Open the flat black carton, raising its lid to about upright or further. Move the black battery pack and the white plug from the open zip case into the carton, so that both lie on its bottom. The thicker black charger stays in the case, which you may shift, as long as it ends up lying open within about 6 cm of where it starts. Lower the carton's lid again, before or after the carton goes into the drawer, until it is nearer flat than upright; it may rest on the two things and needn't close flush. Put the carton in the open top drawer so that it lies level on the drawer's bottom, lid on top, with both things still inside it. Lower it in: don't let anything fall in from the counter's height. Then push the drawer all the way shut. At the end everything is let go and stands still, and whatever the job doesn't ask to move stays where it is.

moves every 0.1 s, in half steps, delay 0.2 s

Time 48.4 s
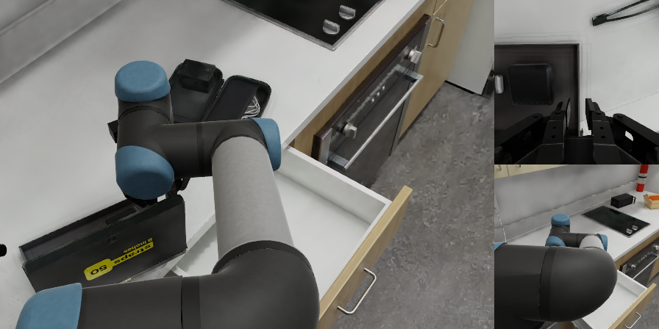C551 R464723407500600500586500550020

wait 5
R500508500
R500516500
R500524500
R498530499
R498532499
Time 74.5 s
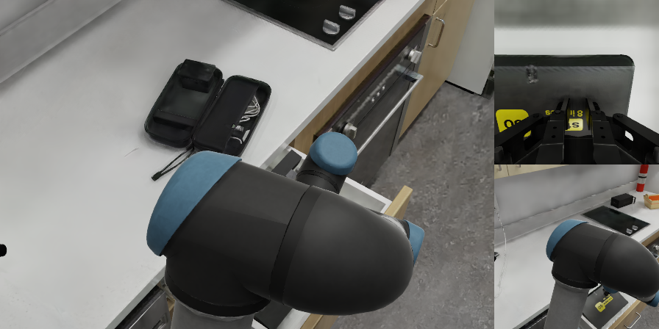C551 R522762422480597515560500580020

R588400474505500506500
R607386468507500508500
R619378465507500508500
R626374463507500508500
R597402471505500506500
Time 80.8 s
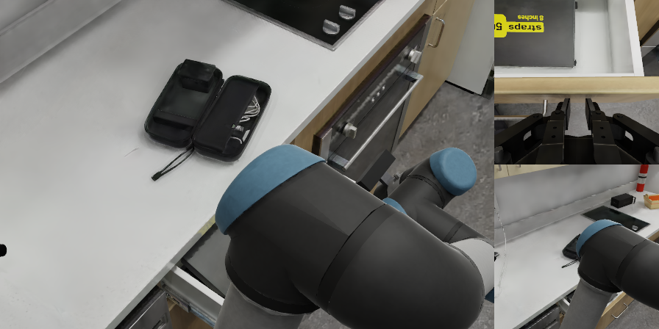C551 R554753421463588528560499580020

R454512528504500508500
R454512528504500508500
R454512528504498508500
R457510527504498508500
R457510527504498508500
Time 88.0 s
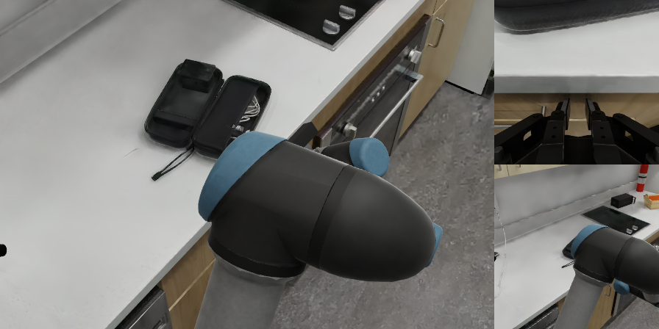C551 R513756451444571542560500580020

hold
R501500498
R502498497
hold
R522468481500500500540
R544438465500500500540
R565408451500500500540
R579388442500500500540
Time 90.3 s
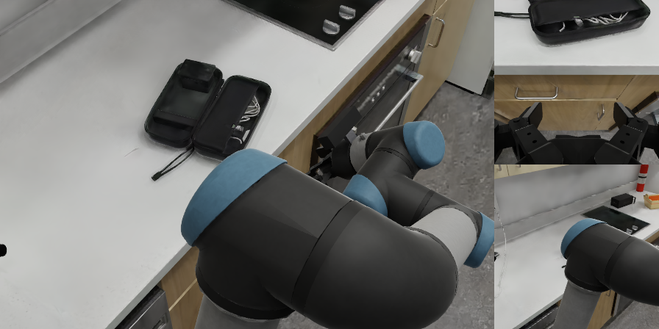C551 R529733438444571542560500580085

hold
hold
hold
hold
hold
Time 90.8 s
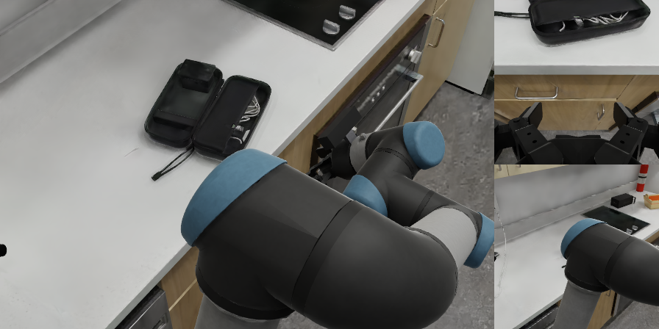C551 R529733438444571542560500580085

hold
hold
hold
hold
hold
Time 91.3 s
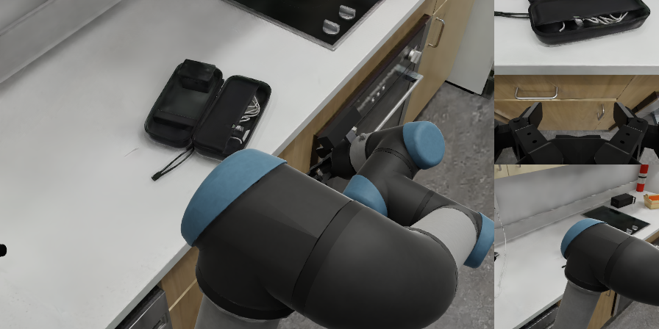C551 R529733438444571542560500580085

done
